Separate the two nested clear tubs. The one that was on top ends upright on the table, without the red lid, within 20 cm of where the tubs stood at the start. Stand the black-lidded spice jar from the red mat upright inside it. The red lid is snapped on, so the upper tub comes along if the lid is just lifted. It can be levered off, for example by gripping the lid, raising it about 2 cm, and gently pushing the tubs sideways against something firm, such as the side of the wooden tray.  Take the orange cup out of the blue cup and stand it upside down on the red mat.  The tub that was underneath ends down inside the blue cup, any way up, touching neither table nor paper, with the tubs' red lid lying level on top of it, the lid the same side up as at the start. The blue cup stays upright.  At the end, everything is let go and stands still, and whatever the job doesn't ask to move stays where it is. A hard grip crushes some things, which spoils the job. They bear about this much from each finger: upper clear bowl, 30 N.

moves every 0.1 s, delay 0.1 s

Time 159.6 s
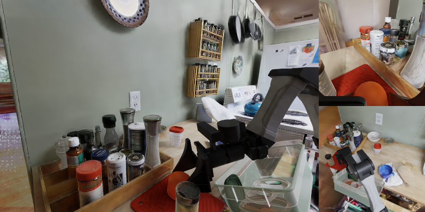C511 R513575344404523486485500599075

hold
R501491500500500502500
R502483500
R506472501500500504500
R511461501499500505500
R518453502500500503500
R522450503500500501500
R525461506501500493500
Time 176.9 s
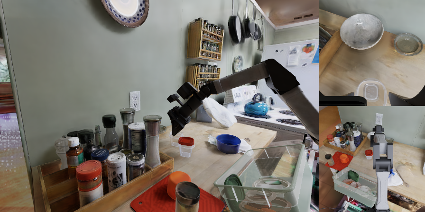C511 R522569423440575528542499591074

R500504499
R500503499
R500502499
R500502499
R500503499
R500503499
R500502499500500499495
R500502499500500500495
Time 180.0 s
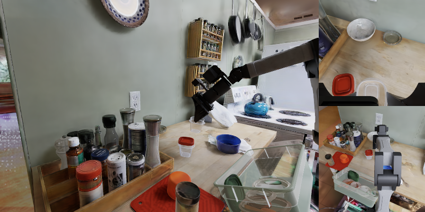C511 R545549416436570532544499590061

R563482487500505502500
R564486486500505501500
R566490485499505500500
R565498484498505498500
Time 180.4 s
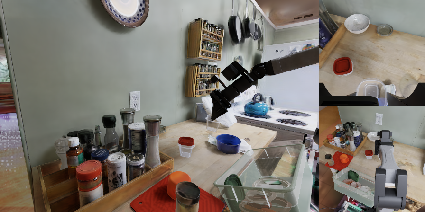C511 R563545412437569535547500588061

R564505483497505496500
R557511485497504494500
R552515486496503494500
R540514489497502494500
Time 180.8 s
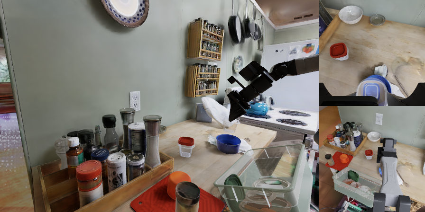C511 R583546408441571537553500585061

R531511490497501495500
R519505492498500497500
R513501494
R510499496
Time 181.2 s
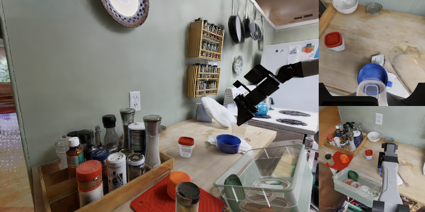C511 R590550406445575536554500584061

R509499496
R509498496
R509498496
R507498497
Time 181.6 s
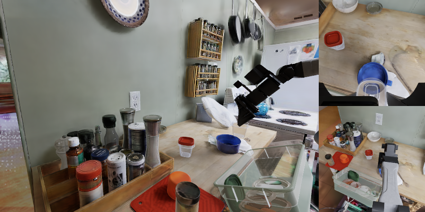C511 R590550405445576536554500584061

R504500498
R502502499
R501502499
hold
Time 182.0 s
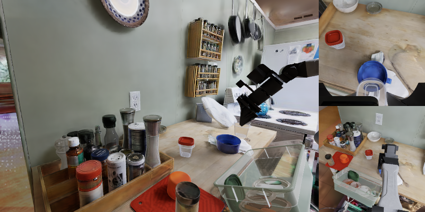C511 R592550405445575536554500584061

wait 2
R497499503501500502500
R495500505502500503500
R489500509504500506500
R482499513506500509500
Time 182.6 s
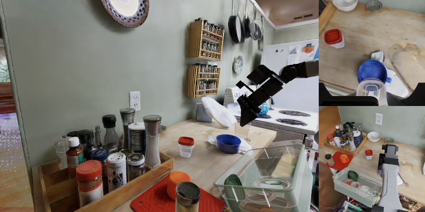C511 R592550405445576535554500584061

R475499517508500512500
R469499521510500514500
R469503521508500513500
R471508520507500510500
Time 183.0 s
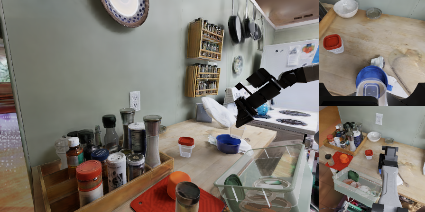C511 R588553408440570539554500584061

R477513516503500505500
R483517512501500501500
R488521509499500498500
R492524506498500496500
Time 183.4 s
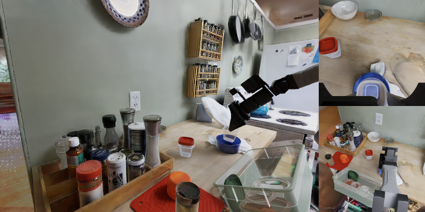C511 R584559411439568540554500584061

R494523504497500496500
R496522503497500496500
R496517503498500497500
R496513503499501498500
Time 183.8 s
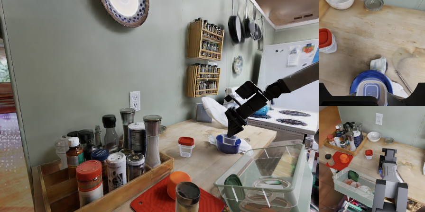C511 R583565411443573537554500584061

R496509503
R495506503500500500500
R495504503
R495503503
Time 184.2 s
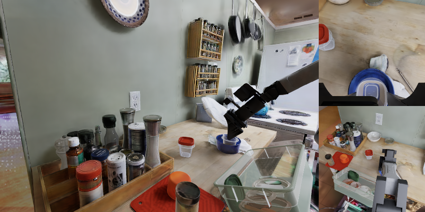C511 R584569411445576536554500584061

R495503503
R495502503
R496502502
R498502501
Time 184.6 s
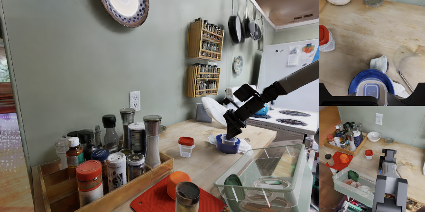C511 R583569412444575536554500584061

R500502500
R501502500
R501502500
R501502499
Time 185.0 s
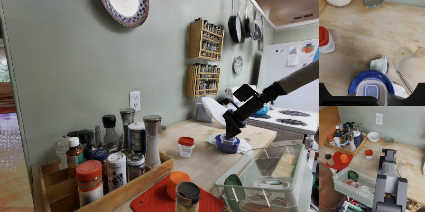C511 R582569412444574536554500584061

R501501499
R502500499
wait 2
R502500499500501499515
R502500499500501499515
R501500499499500499511
R500498499
R499496500
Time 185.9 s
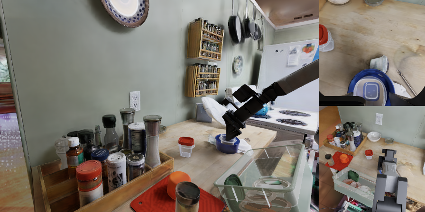C511 R583570412445576536554500584075

R498495501
R498495501
R497490502502500503500
R496486503503500504500
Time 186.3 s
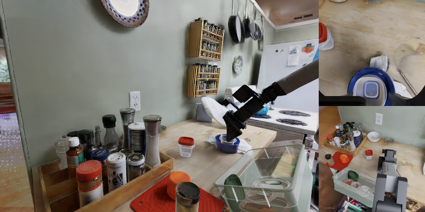C511 R583570411446576535554500584074

R496479503504500506500
R495473503506500508500
R496468503506500510500
R496466502507500510500
R495469500506500509500
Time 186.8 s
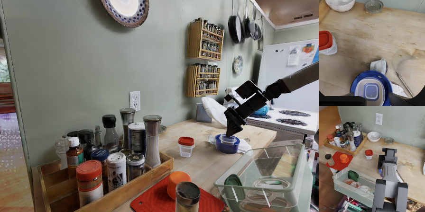C511 R582565412442572538554500584074

R494473498505499508500
R486477495504498507500
R477479492504496506500
R463484489503494505500
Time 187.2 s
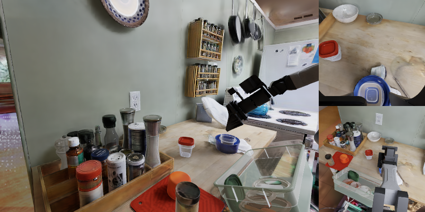C511 R581558412437566541554499584074

R453490489501493503500
R445499488500492500500
R441502487499492500500
R439501485500492500500
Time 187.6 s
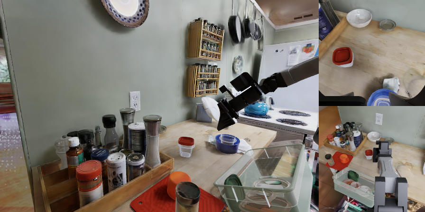C511 R568555408433565535545499589074

R438499485500492501500
R438500485500492500500
R440503484499492499500
R449508485499492497500
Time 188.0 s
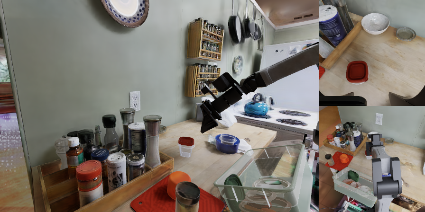C511 R545556402430567526534499594074

R457513485498492496500
R471517487498494495500
R479518489498495494500
R490516491499496495500
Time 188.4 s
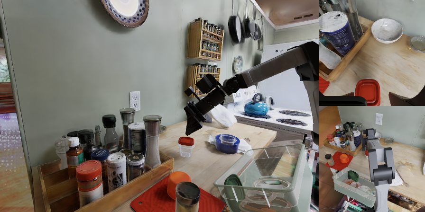C511 R531558400430568521528499596074

R496513493499497496500
R500509495499498497500
R499506495499498498500
R499506496
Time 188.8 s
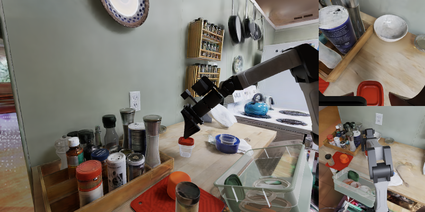C511 R529561399432570520527499596074

R498505496
R498505496
R499505496
R499503497
